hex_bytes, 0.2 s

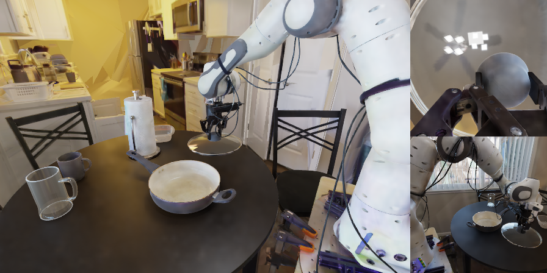R 43 411 919, 3 100 -2, -89 2 -45, 55. Camera 527, 0 41 91, 100 1 0

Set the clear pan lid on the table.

8017FC8F87FD7FC807D46
